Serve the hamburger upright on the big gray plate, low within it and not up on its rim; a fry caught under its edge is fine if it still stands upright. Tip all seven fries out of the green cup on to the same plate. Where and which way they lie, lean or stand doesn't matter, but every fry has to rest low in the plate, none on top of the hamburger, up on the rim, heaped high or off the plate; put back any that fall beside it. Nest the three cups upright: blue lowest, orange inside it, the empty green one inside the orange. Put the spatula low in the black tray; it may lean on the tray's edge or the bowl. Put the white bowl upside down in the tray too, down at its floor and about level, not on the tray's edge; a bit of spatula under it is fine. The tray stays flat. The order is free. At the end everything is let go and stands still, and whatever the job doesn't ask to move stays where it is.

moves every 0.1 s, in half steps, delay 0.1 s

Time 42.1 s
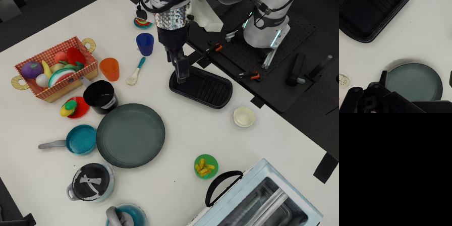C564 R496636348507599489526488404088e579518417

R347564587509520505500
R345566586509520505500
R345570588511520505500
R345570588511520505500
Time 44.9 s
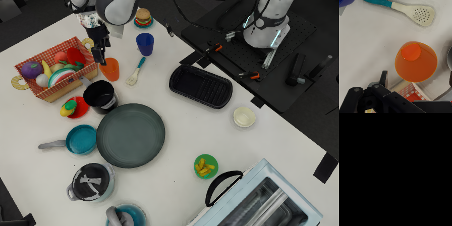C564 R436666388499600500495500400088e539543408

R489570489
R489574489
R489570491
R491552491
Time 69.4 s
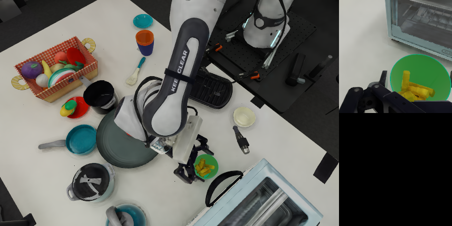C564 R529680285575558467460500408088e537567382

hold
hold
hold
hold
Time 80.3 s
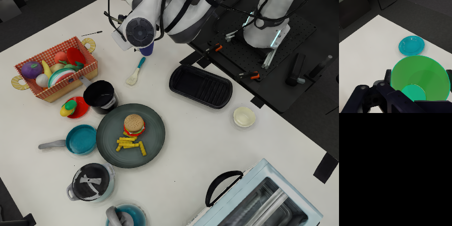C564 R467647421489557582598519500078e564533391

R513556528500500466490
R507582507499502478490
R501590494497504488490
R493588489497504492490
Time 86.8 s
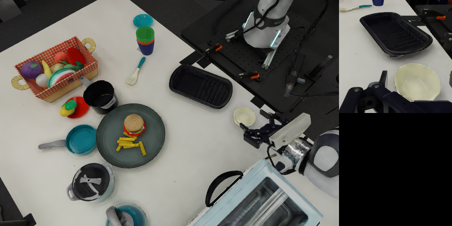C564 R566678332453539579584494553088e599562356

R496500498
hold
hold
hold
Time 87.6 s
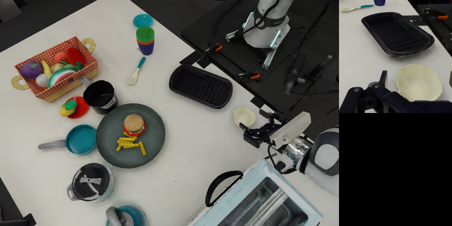C564 R565677331451539578584495554088e600561357

hold
R502514502498504500500
R504524504494506501500
R502544514490512501500
R503560525486516500500
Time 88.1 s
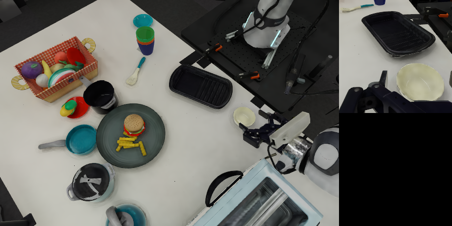C564 R565679331451540578584498554088e599561357

R498558536490514499500
R495550542494514497500
R497536540498512496500
R500526534498510496500
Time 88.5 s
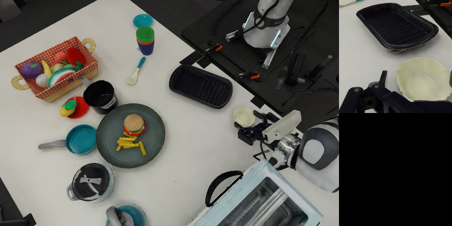C564 R563685335453543577586502552088e599562356

R505518523498508496500
R508512515498508496500
R509506507498508496500
R510504503498506496500
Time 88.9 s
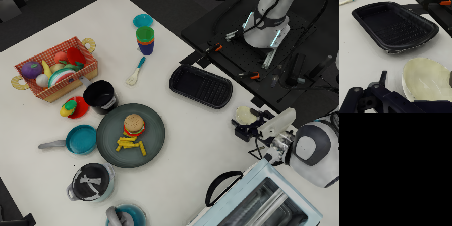C564 R562688339453543577586502551088e598562356

R510504503498506496500
R510504503498506496500
R510502503498506496500
R508502503498506496500
R508500503
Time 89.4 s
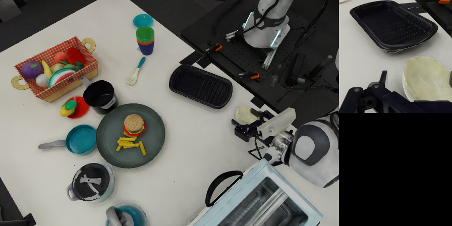C564 R563688339455543578587501550088e597562356

R506498501
R506498499
R504498498
hold
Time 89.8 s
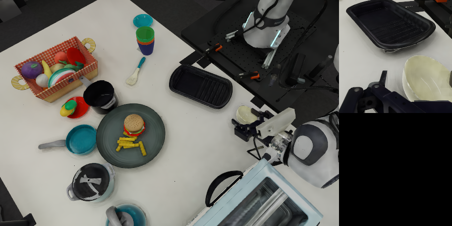C564 R563689339457544578588500548088e597562356

hold
hold
hold
hold
R498498502502500500477
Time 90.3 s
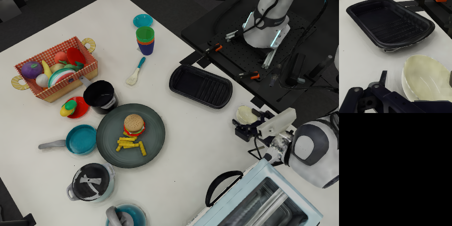C564 R564688339457545578588500548088e597562357

R498498502502500500477
R498498502502500500480
R500498502502500500489
hold
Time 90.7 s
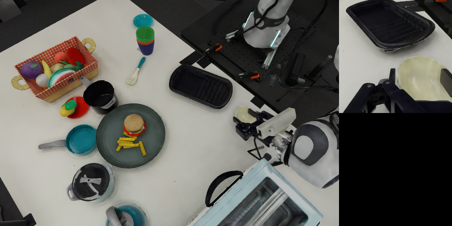C564 R563688339457545578588500548066e597562357

hold
hold
hold
hold
hold
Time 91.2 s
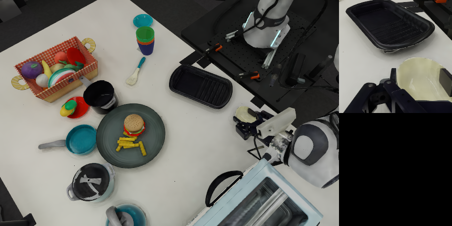C564 R563688339457544579588500548065e597561357

hold
R500490498
R500480498
R503466492500500500518
R506454487498498500518
R515462472496498498521
R521474460496498498512
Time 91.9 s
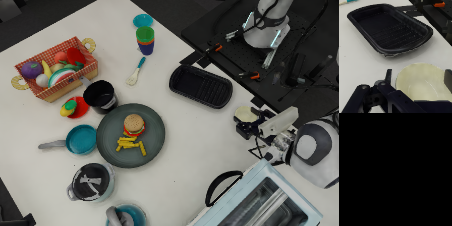C564 R564684338457544579588501548084e597560357

R523490460
R519502462
R511506473
R506510481
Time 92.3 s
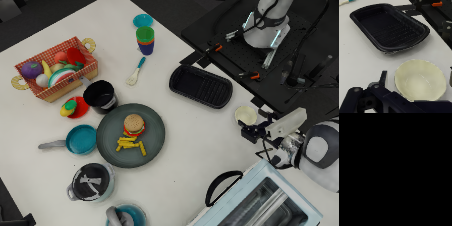C564 R567681334457546578588501548089e597559358

R502512486
R501512488
R501510488
R501510488
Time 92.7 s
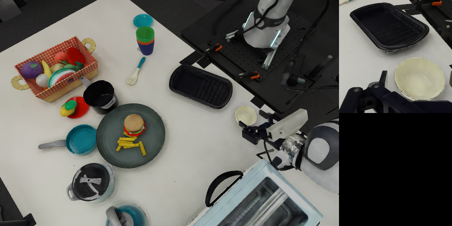C564 R567682334457546578588501548089e597559358

R501508490
R499506492
R498502496
R496500498
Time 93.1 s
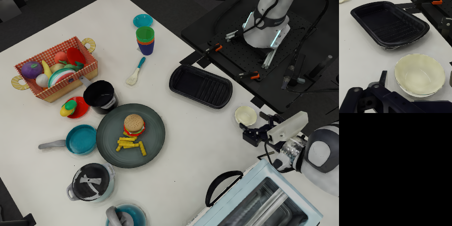C564 R568683332457545578588500548089e598561357

R496498500
R498498502
hold
hold
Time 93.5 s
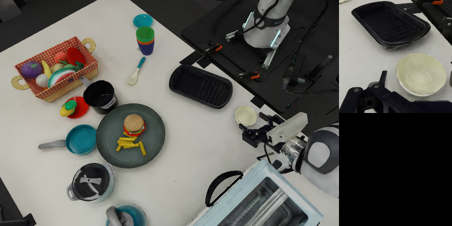C564 R567683332457545578587500548089e598562357

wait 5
R507502507500504500500
R515506512502510500500
R511514513502508502500
R505522511500506502500
R494524515
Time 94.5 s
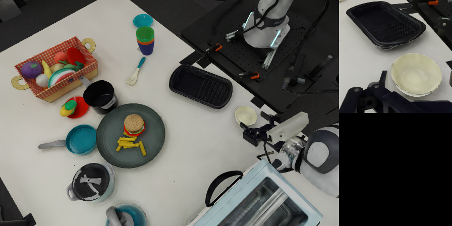C564 R569683333459545580589499546089e598562356

R489524521
R485524526
R482522532
R482522532
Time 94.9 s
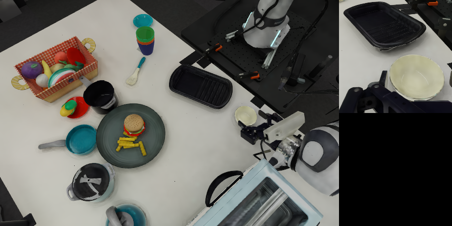C564 R567686337459543581589498546089e598563356

R482520530496502504500
R487514521494502503500
R493510511494500503500
R495506505492500503500
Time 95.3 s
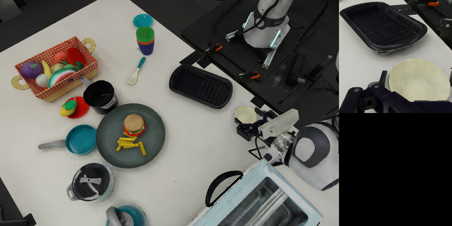C564 R566687340460542581589498545089e598563356

R496504502492500503500
R496504502492500503500
R496502502494500503500
R496500504
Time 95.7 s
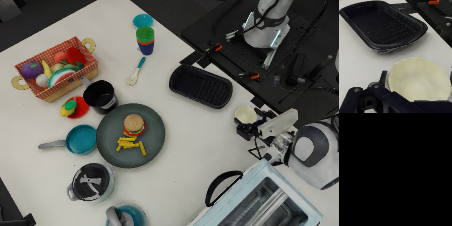C564 R566688340460543581589499545089e597563356

R496498502
R496498502
hold
hold
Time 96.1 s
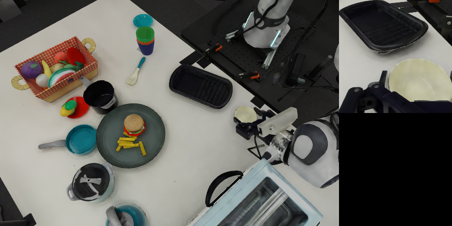C564 R565688341460544580589501545089e596562357

hold
hold
hold
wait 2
R498502498500500500477
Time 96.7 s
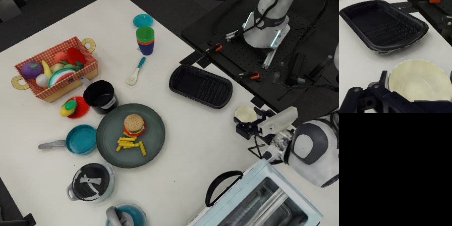C564 R565688341459544580589501545089e596561357

R498502498500500500477
R498502498500500500480
R500502498500500500484
R500488498500500500484
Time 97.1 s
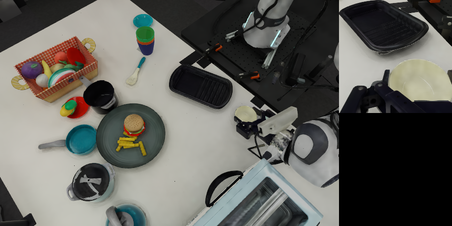C564 R565688341459544580589501545082e596561357

R500474498500500500484
R495456509489514521490
R489440521481526542490
R485430539470542569490
R484428550461554588490
R487432561456560598490
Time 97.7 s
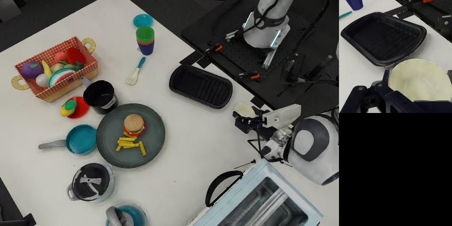C564 R562681343460544580590533527082e597556360

R490438565454564601490
R488448569452566603490
R484454571449566605490
R473464577449566605490
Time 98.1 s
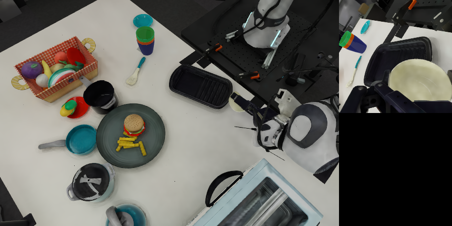C564 R557674351461542582561579489082e599549364

R466470581449566605490
R462482580449564605490
R461490576449564605490
R464500568451564605490
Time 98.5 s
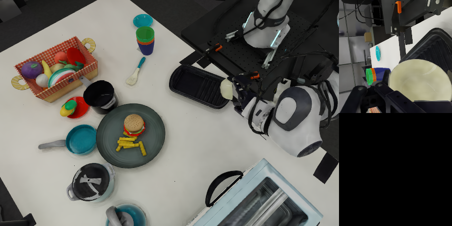C564 R550671361463541583510591459082e600545368

R465508558453564605490
R468516547453564607490
R469522539455564607490
R470528529460562604490
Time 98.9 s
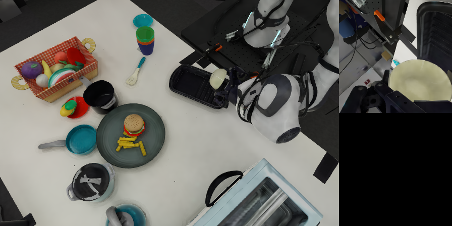C564 R542673371467542584449567446082e601544368

R469532523462558600490
R472530515470550587490
R477528509475542574490
R484520502482530554490
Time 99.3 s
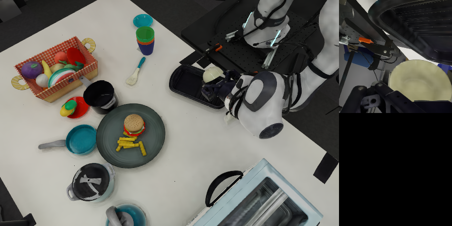C564 R537677376470543585412522458082e604548366

R490514497485522539490
R495506489491512523490
R500502486494508513490e531520492
R502500486495504505490e529516495
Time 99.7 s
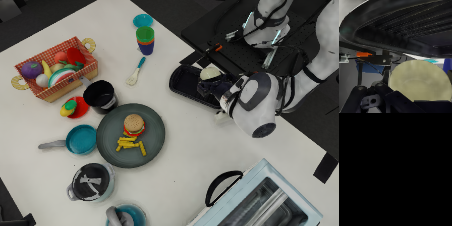C564 R535679378470542586406502466082e606551363

R504498484
R504500486
R504500486
R501500488
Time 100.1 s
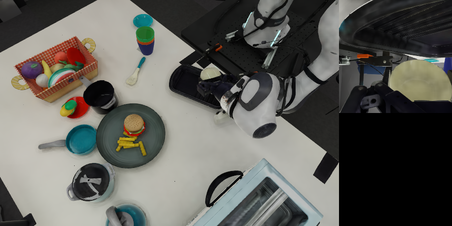C564 R535679377470543585405499467082e608552363

R499500492
R497500494
R496500496
hold
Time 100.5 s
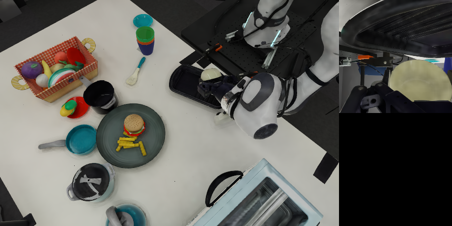C564 R535679376470543585405499468082e610553363

hold
hold
hold
hold
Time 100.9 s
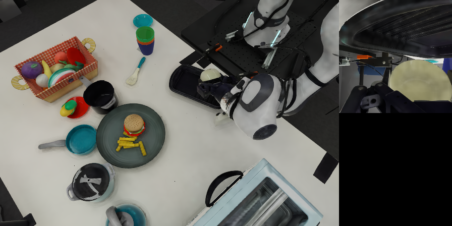C564 R535680376470543585405499467082e610553363

R502510502500502500490
R500524504498504500490
R498536504
R496548504496504498490
R496552504e501540476
R496552502e505544476
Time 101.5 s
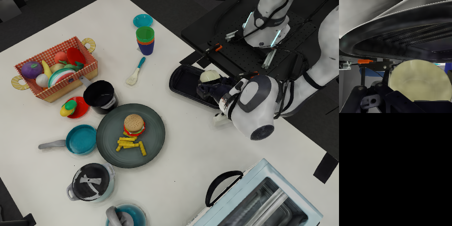C564 R535684376472545585405499469082e610556361

R498544496
R499538492498500500490
R501534490
R503534490
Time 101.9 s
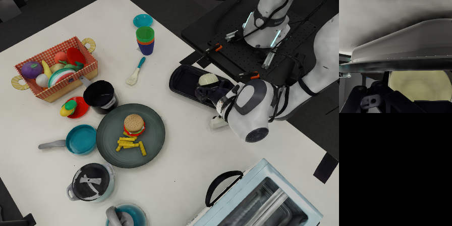C564 R534689376473545585405499470082e611561359

R505532491492500497490
R505532491488500497490e502510496
R506538487485500494490e500504498
R506544485479500493490
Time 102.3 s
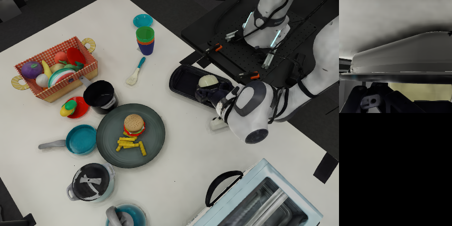C564 R534690375473546585405500470082e611562358

R506546487479498493490
R507542493481498494490
R506534499484498496490
R508528503488500497490
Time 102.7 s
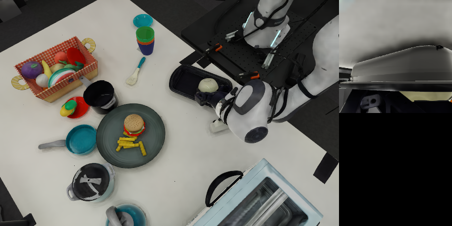C564 R534693373474552581405499470082e611562358

R508520503488500497490
R508514503490498497490
R508510503491498495514
R509504505493498495507
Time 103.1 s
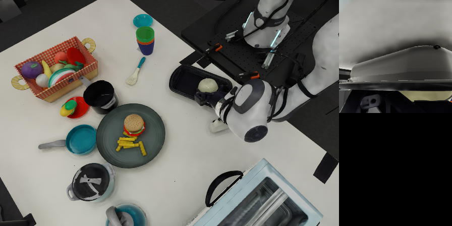C564 R534693372474553581405499470082e611561358

R509504505493498495507e503484508
R511502505492500497500
R511500505494500497500
R511500505
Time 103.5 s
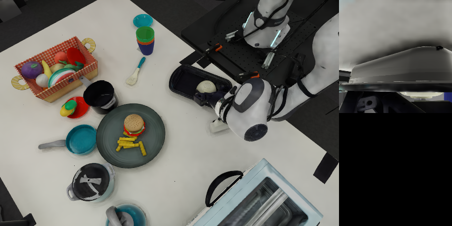C564 R534694372474555580405499470089e611561359

R509498505
R509498507
R509498507
R509498505
